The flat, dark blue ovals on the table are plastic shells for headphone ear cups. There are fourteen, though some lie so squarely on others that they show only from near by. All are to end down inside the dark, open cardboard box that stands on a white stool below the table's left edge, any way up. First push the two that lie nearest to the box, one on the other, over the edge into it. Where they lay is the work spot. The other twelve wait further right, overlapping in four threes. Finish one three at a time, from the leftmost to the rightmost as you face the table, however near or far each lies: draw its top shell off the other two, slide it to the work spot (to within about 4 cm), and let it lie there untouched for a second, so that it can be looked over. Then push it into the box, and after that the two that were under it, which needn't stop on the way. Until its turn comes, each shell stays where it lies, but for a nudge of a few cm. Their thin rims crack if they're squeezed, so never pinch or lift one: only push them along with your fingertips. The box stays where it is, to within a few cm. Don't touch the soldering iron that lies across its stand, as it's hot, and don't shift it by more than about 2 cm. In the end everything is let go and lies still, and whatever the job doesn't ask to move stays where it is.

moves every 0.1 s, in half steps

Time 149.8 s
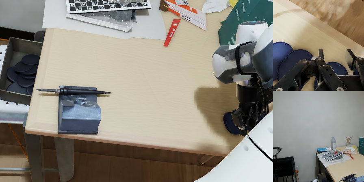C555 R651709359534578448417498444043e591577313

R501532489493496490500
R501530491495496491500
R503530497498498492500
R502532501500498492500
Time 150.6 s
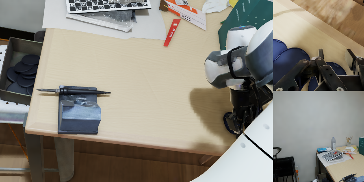C555 R650713357536576446418498442043e591579315

R508516506502500493500
R508516506502500493500
R508516506502500493500
R506516505
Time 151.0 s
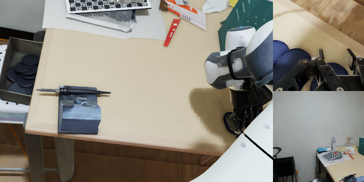C555 R651714357538575446418500443043e591580315

R501514504
R499510504
R497504505
R499500504
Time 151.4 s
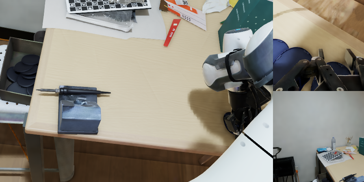C555 R651716358539574446418501443043e592581316

hold
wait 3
R498508501
R495518504
R491524517501496502500
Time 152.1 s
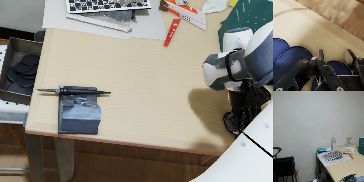C555 R651716358539575446418501442043e592582316

R486528529501494502500
R484526543501490502500
R478526553501488502500
R471524561498482501500
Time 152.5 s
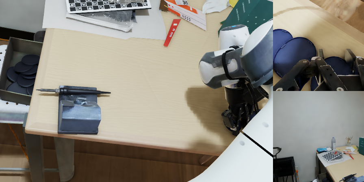C555 R649716363541575448421502439043e591583317

R462524568498476501500
R452528577496470501500
R446532583497468503500
R438532586497466503500
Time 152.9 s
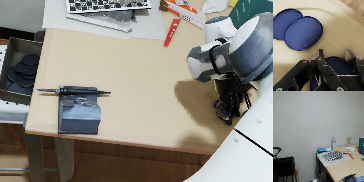C555 R644716373549574453429502429043e587585321

R434534585499466504500
R445528565499472504500e476524524
R433524575497468505500
R426518573497470505500
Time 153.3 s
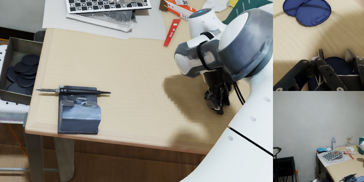C555 R636716383554574460439502421043e583585323

R442522555497476505500
R441524554497476503500
R439528554497476503500
R450524542497480503500
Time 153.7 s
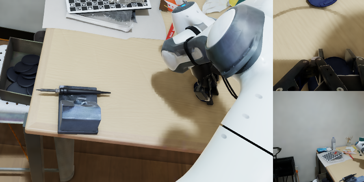C555 R628716391559574466448502414043e579586325

R437524546497480505500
R429526549497478505500
R441526541497482505500
R433528541497480503500
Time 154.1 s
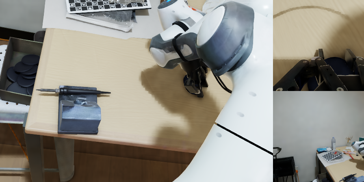C555 R620716397561574472456502410043e576587327

R425526544497480503500
R437526534497482503500
R428520537497482503500
R421524537497480503500
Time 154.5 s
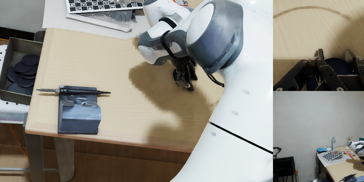C555 R610716403563574477464502407043e572587329

R436522530497484503500
R430520530497484503500
R422518532497482503500
R437518526497486503500
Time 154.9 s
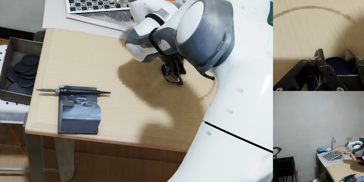C555 R601716407564574482471502404043e568588330

R428520526496484501500
R423518528496482501500
R436516522496486501500
R427518522496484501500
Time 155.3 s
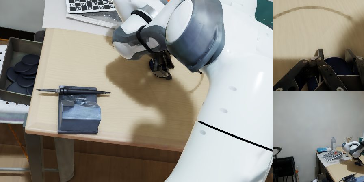C555 R591716411565574487477502403043e564588331

R421520522496484501500
R436522517496486501500
R428522518496486501500
R420520518496484499500
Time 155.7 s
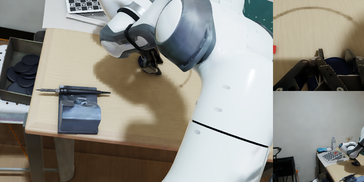C555 R581716414566575491484502401043e560589332

R433522514496486499500
R424526513496486499500
R416524513496484499500
R431524508496488501500
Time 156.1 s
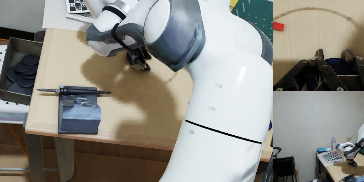C555 R571716417567574496491502400043e555590333

R423524507496486501500
R416522507496486501500
R432518504496488501500
R422522505496486501500
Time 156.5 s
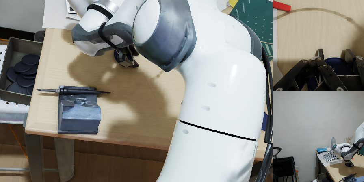C555 R560716418567574500498502400043e551590333

R416522505496484499500
R432526504496488499500
R423530502496486499500
R416526500496484499500
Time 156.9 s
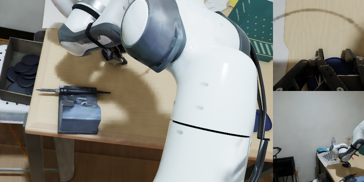C555 R550716420567574505504503400043e547591333

R430526498496486499500
R424528496496486501500
R421532495496486501500
R420530493496484501500
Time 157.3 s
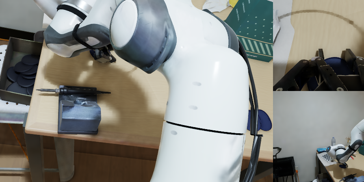C555 R540716420567574510511503401043e542592333

R422530492496484501500
R428528491494486502500
R434532491494488502500
R445528490494490502500
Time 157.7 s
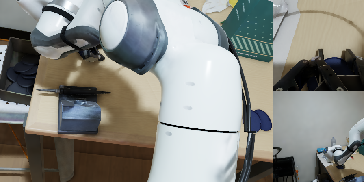C555 R531716420566574514518503402043e539592333

R451528490494490502500
R459524489494492502500
R465520490494494502500
R481502493496496501500
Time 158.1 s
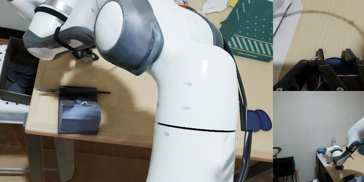C555 R526716419566574516520503402043e537592333

R496482495
R510482497
R518484499
R522486497496498499500
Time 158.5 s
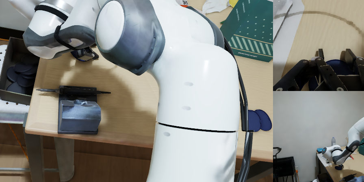C555 R527715420565574516520503402043e538592333

R522494496494496500500
R515504493494496500500
R506514492496494499500
R501522491496494499500
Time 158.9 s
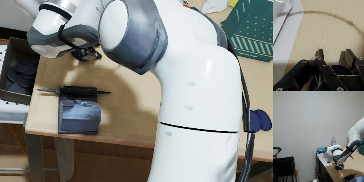C555 R529715420565574515519503402043e539592333

R501526491496494499500
R501522491496496499500
R502512493
R502512493
R502512493
R500500500500500500500
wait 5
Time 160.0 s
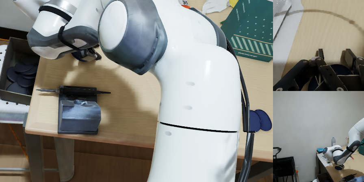C555 R528716420565574515520502402043e539592333

hold
hold
R499500496
R499500496
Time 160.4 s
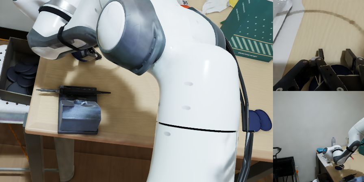C555 R529716421565574516520503402043e538592333

R499500496
R499500496
R499500496
R499500496
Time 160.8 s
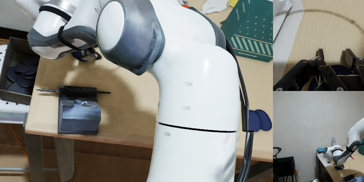C555 R529716421565574515520503402043e538592333

R499500496
R499500496
R499500496
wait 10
R501502498
hold
R501500498
hold
R493506498498500499500
R487512498493498498500
R472508492493486498500
R462504486495474497500
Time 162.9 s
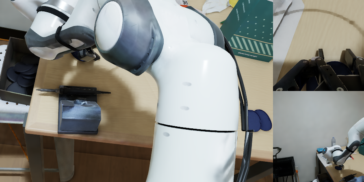C555 R527716420565574516523500403043e537592332

R452498485498466499500
R446494487500460500500
R441492485501468502500
R440496483501478502500
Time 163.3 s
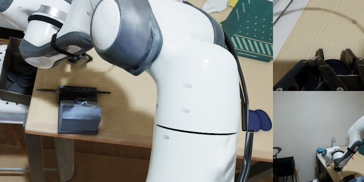C555 R519716416563574524537498407043e535589331

R431494479501486502500
R425494479502490501500
R416498478
R413502474504500501500
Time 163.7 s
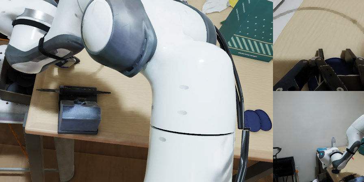C555 R508716412561575527543498410043e531588330

R418504477504506501500
R425508481504512499500
R434512491504514499500
R439516500504516499500
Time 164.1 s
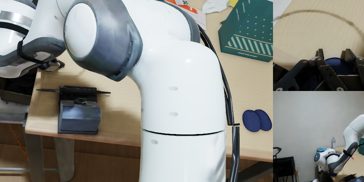C555 R498716407562574526541498409043e526589329

R444520502502516501500
R449524503502516501500
R461524503501514502500
R465526502501514502500
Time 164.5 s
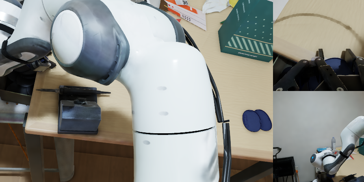C555 R492716405563573524538498407043e522592328

R467524502501514504500
R466526500501512504500
R468526499501512504500
R468526499501510504500
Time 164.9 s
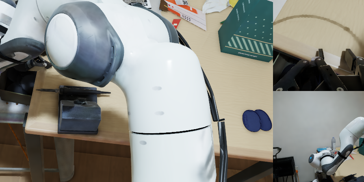C555 R490716405564573523535499406043e520594328

R468528497499510504500
R468528497499510502500
R472528498499510502500
R479526500501510502500
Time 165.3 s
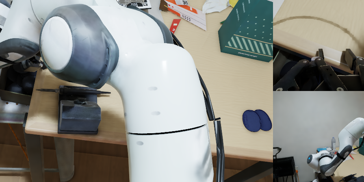C555 R487716404564573522534499406043e518595328

R482526503499508504500
R485524505499508504500
R487524504499508504500
R500500500500500500500
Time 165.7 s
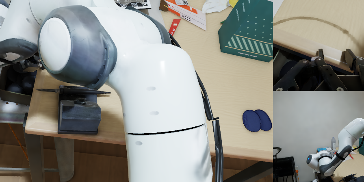C555 R487716404565573522533498406043e518596328

hold
hold
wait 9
R505476503
R509452503
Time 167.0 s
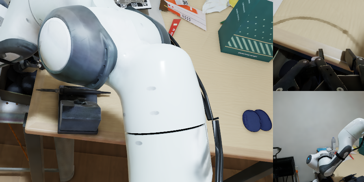C555 R486716403565573521533498406043e518595328

R536436508502506501500
R567424513504510501500
R588418515504514501500
R602430513504520501500
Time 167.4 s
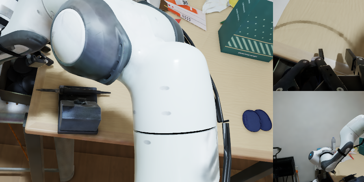C555 R493710405565574519529499404043e523591328

R607444509502522501500
R607456509502522501500
R581466507502518501500
R580470507505518503505
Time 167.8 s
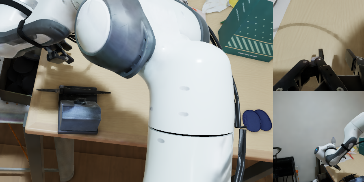C555 R506707406566574512520498402043e529587329

R582472508505520503505
R591470510505522503500
R577470512507518502500
R583470510507518502500
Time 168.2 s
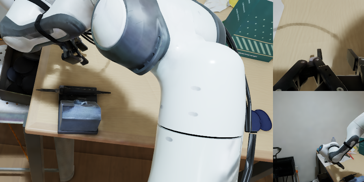C555 R519706406567574504509497400048e535585329

R585472505507518502500
R593472503507520504500
R578472503507518504500
R582472500507518504500
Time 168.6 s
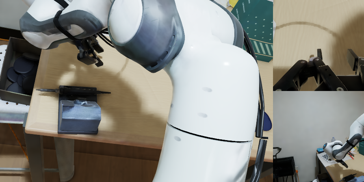C555 R531706406566575498500497400048e541583329

R584472495507520502500
R593472490507522502500
R577474493507518502500
R579476491507518502506
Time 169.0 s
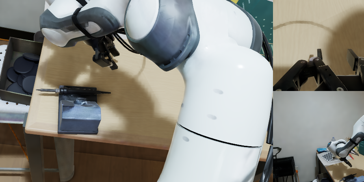C555 R543705405565575492490497401048e546580329

R583476485507520502506
R590476481507522502505
R575476486507516502500
R578476482507518502500
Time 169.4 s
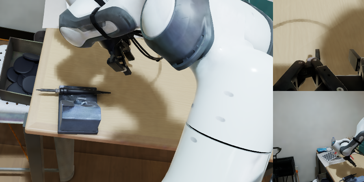C555 R555705402563576485481497402054e552578327

R581476477507518502500
R588478473507522502500
R573478478506516500500
R577478479509518501500
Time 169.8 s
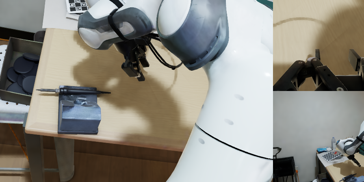C555 R566705398561576479472497404054e557576326

R578478476509518501500
R586478474509522501500
R573476480506518500500
R575476479506518500505
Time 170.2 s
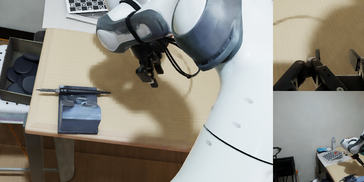C555 R578706393558577474462497407054e562574324

R577478479506518500505
R586478474509520501505
R571478480509516501500
R575478479509518501500
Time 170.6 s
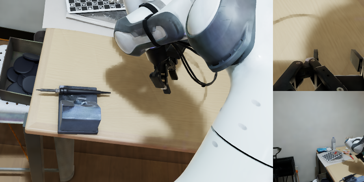C555 R589706389555578469454498411060e567573322

R579478478506520500500
R587478476506522500500
R572480482506516500500
R574480482506516500500
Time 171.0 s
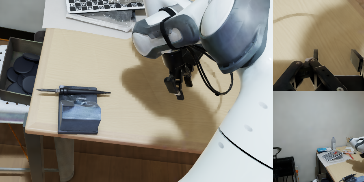C555 R600706385552578464445498416060e571573321

R578480481506518500500
R585480476506520500500
R573480484506516500500
R577480485507516502505
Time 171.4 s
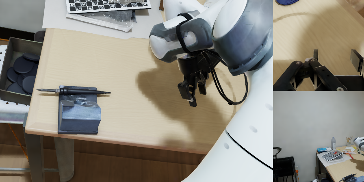C555 R611706380548578460437498422060e576573319

R579480486507516502505
R589478483507518502500
R575478492506514500500
R579480493505514503500
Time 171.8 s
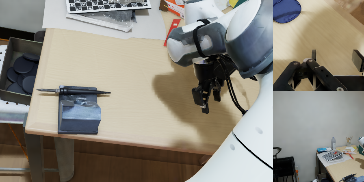C555 R622706375543579456430499429065e580573317

R581480492505516503500
R591482489505518503500
R578486495504514501500
R582490494504514501500
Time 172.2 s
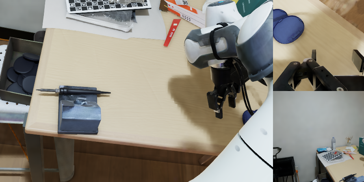C555 R633705370539579453423500436065e584573315

R584494495505516503500
R594498492505518503500
R581498498505514503500
R584500495503516503506
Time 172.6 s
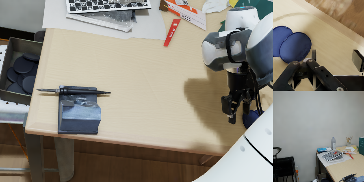C555 R643705366534580451418500443065e588574313

R586502495503516503506
R596502492502518501505
R580500496502514501500
R584506493501516502500
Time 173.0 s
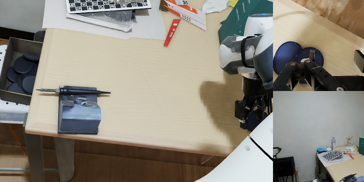C555 R654706363529581450413501450071e593578312

R585512491501518502500
R590516487501518502500
R575512492501514502500
R569514494501512502500
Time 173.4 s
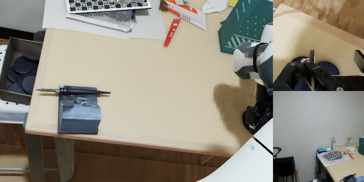C555 R664709360525582448409501458071e597582312

R562514498499512502500
R558512499498510501500
R551508501498508501500
R542512506498506501500
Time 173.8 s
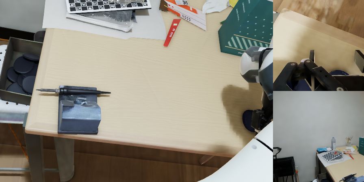C555 R671712358522582447407501463071e601588312

R532512509
R525512513
R522510512
R519508513
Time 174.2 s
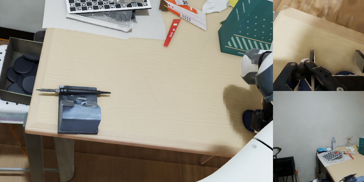C555 R672716359521582447407501464071e602592313

R516506512
R514506512
R514500512
R512494513
